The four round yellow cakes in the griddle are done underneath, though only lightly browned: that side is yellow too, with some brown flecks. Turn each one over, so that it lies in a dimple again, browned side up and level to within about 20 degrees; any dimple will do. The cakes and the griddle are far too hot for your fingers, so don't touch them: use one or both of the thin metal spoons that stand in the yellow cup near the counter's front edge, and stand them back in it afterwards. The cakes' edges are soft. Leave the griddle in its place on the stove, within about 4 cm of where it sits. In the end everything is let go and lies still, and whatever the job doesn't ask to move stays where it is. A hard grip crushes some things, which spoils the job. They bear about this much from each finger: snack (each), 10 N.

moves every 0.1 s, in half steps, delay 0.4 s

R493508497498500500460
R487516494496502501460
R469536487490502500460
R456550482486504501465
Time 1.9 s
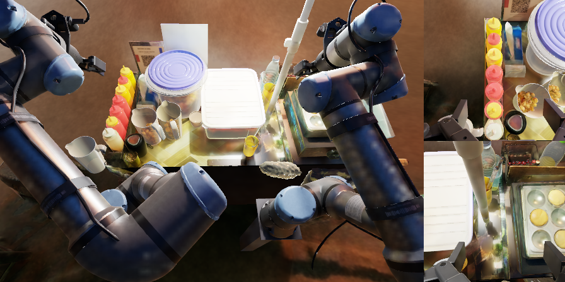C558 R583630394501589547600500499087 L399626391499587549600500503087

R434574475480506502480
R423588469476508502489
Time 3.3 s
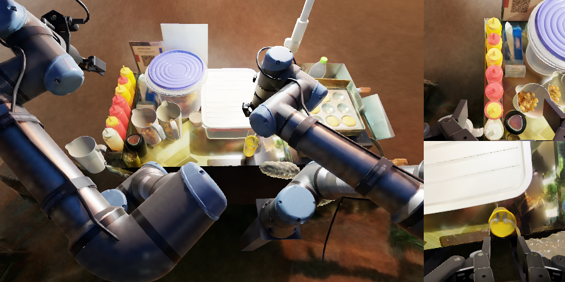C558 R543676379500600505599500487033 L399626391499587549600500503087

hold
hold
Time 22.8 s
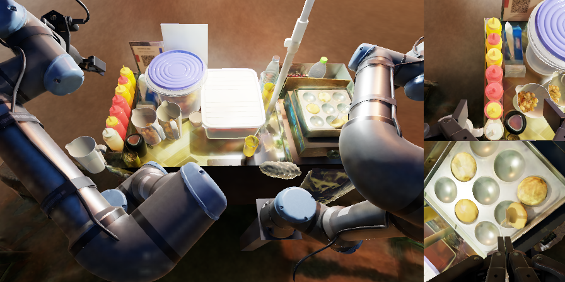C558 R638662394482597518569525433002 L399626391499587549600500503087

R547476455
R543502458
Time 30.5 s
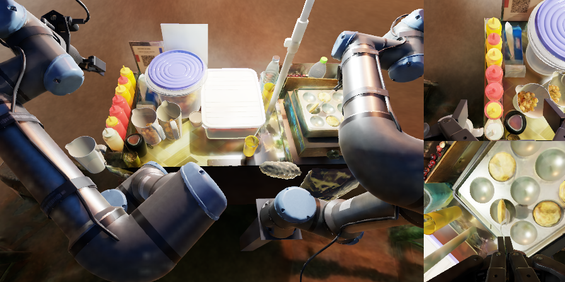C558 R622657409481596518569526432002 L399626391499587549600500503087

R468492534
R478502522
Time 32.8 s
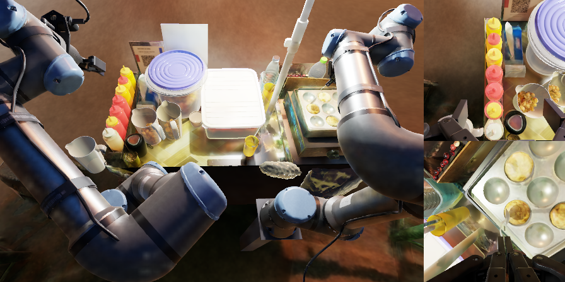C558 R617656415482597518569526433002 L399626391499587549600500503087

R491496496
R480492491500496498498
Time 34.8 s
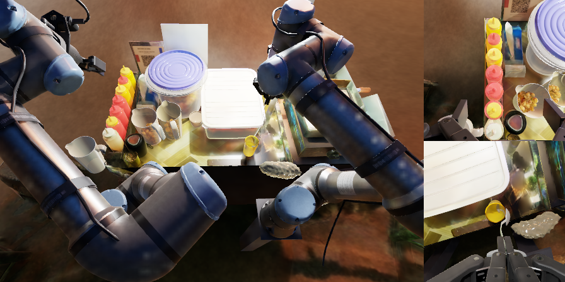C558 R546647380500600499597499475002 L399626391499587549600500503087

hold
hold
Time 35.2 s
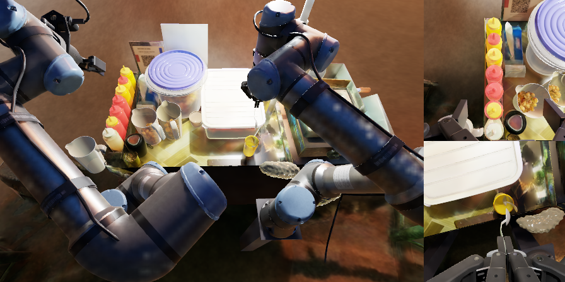C558 R539648377503600498598497480002 L399626391499587549600500503087

R500508500
R500516500
R498540500502500500498
R498558500
R500584500504500501498
R500598500
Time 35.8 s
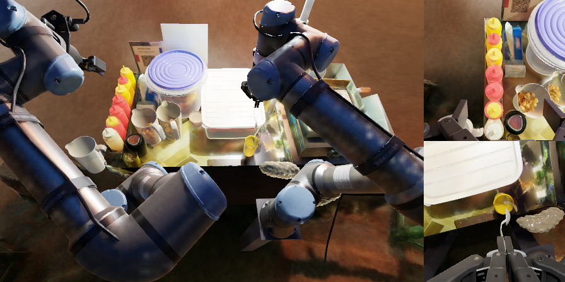C558 R539648377503600498598497480002 L399626391499587549600500503087

R500608500
R500610500
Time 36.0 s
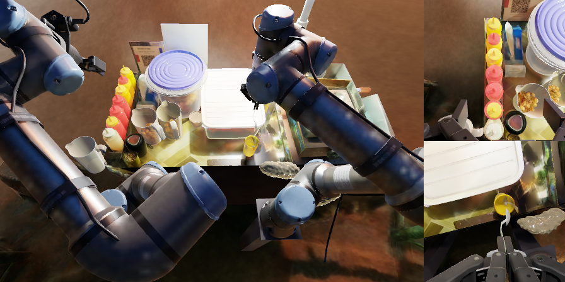C558 R539652377503600498598497480002 L399626391499587549600500503087

R500610500
R500608500
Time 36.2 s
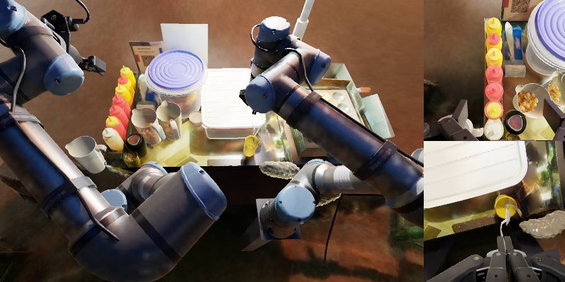C558 R539657377502600499598497480002 L399626391499587549600500503087

R500592502
R502578500
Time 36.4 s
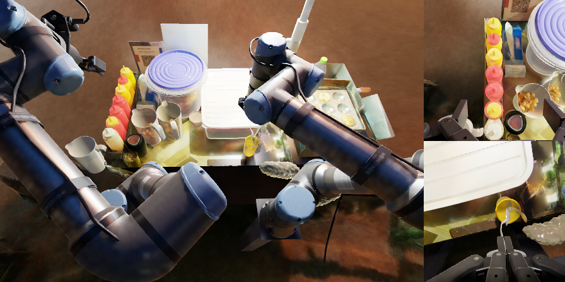C558 R539669377502600500598498480002 L399626391499587549600500503087

R502556500
R502544500
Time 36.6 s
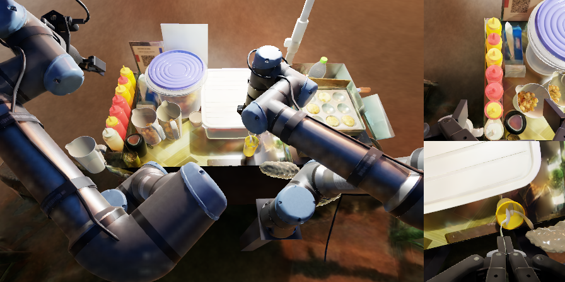C558 R539679377502600500598498480002 L399626391499587549600500503087

R500530502
R500526500
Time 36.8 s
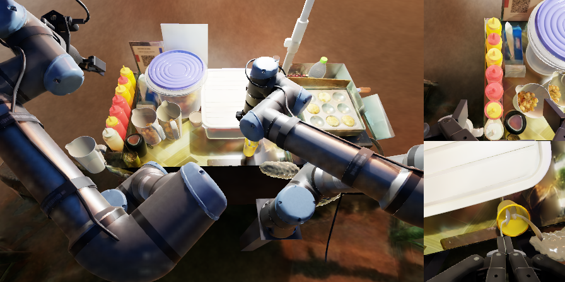C558 R539687377502600499598498480002 L399626391499587549600500503087

R502514500
R502506500
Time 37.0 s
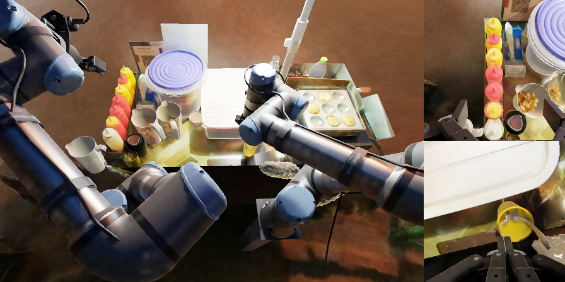C558 R539692377502600499598498480002 L399626391499587549600500503087

hold
hold
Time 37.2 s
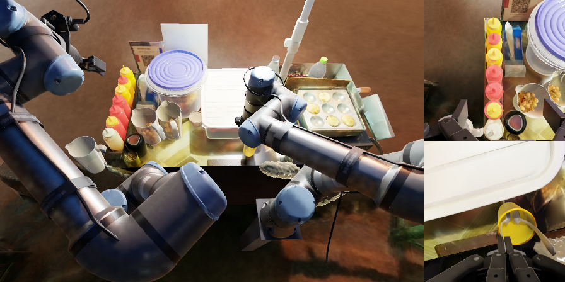C558 R539695377502600499598498480002 L399626391499587549600500503087

R500500500500500500515
R500500500500500500515
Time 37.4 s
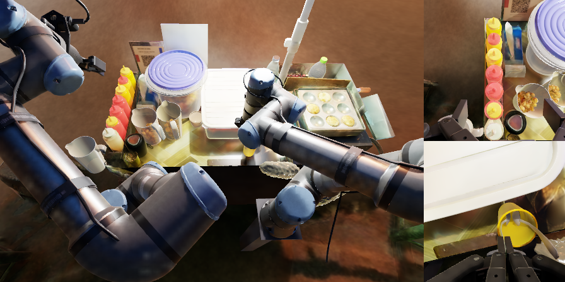C558 R539696377502600499598498480002 L399626391499587549600500503087

R500500500500500500530
R500500500500500500518
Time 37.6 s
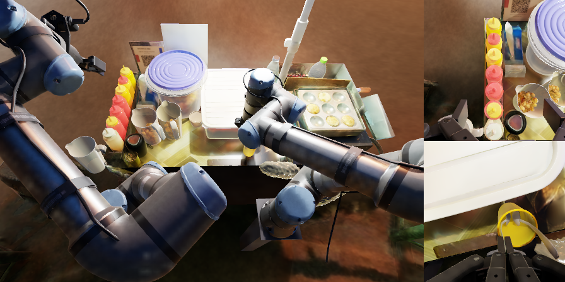C558 R539696377502600499598498480002 L399626391499587549600500503087

R500490500500500500515
R500482500
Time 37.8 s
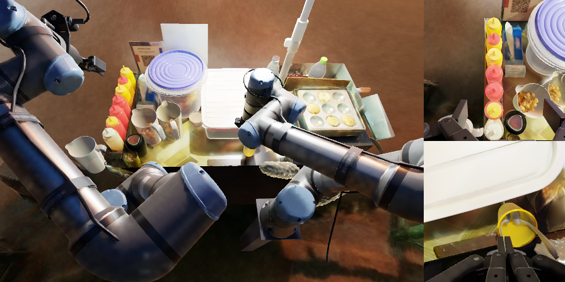C558 R539696377502600500598498480009 L399626391499587549600500503087

R500456500
R500440500
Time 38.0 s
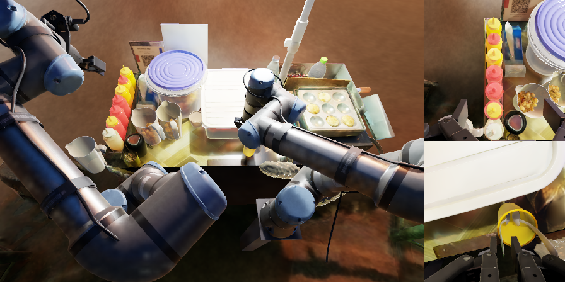C558 R539696377502600500598498480025 L399626391499587549600500503087

R499412494500500500540
R499402486500500500540
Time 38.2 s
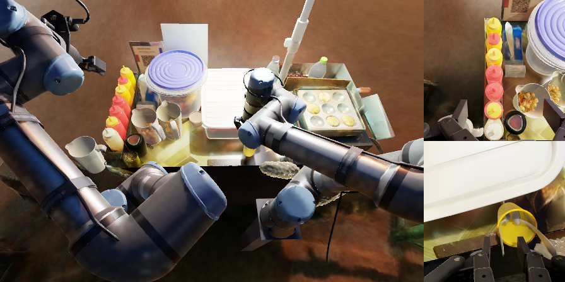C558 R539695377502600499598498480033 L399626391499587549600500503087

R499404482500500500540
R499418482500500500539
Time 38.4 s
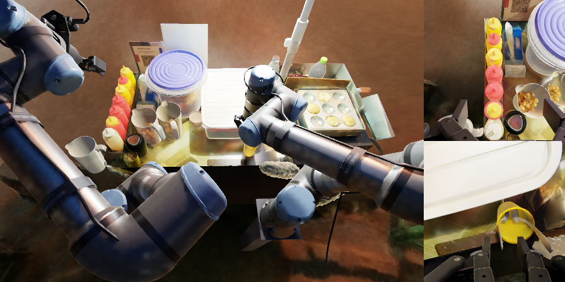C558 R539691377502600499598498480033 L399626391499587549600500503087

R500446488500500500527
R499462492500500500514
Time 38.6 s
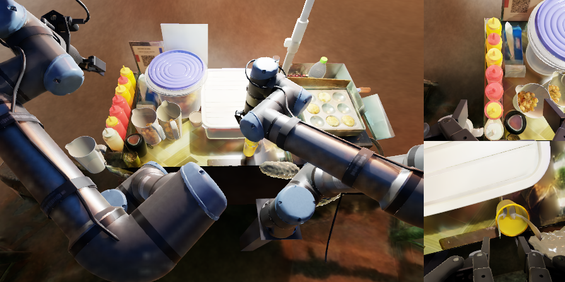C558 R539683376502600499598498480041 L399626391499587549600500503087

R499484496
R498492498
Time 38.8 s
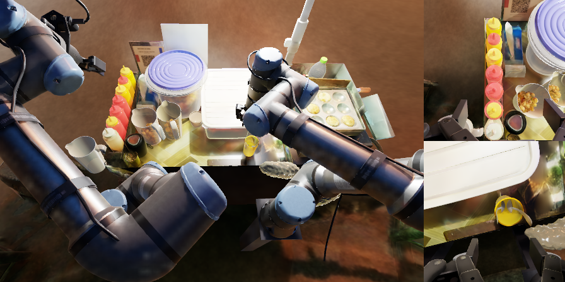C558 R539676375502600499598498480061 L399626391499587549600500503087

hold
hold
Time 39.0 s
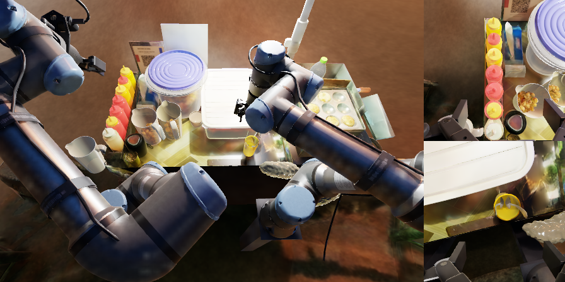C558 R539670374502600499598498480086 L399626391499587549600500503087

hold
hold
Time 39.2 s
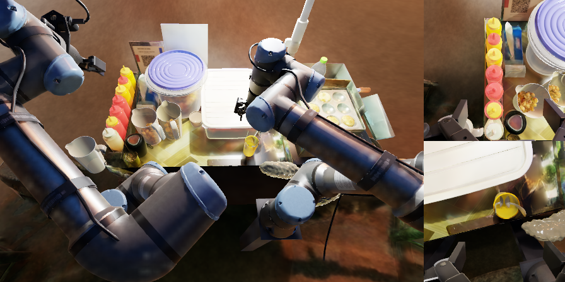C558 R539668373502600499598498480087 L399626391499587549600500503087

hold
hold
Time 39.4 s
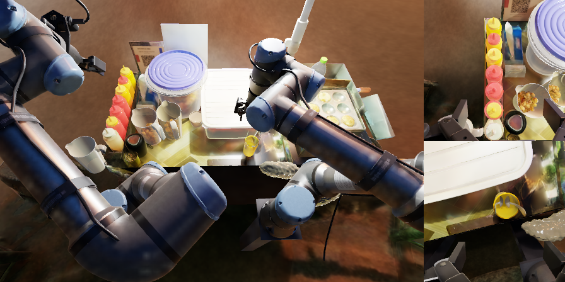C558 R539668373502600499598498480087 L399626391499587549600500503087

hold
hold
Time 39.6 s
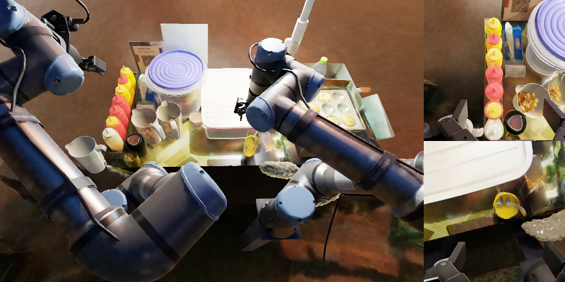C558 R539668373502600499598498480087 L399626391499587549600500503087

hold
hold
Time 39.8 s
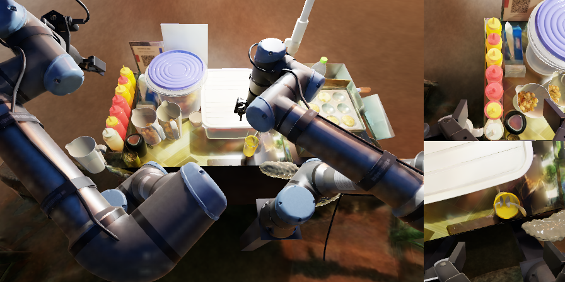C558 R539668373502600499598498480087 L399626391499587549600500503087

hold
hold
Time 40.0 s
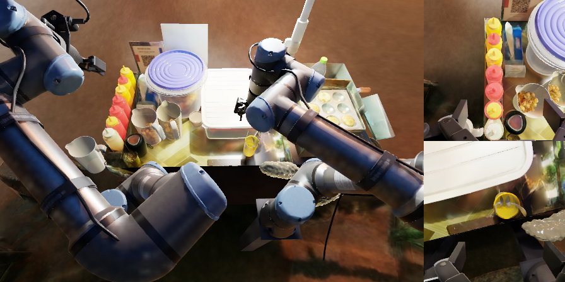C558 R539668373502600499598498480087 L399626391499587549600500503087

hold
hold
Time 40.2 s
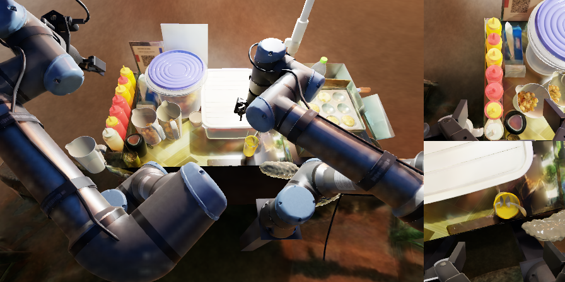C558 R539668373502600499598498480087 L399626391499587549600500503087

done
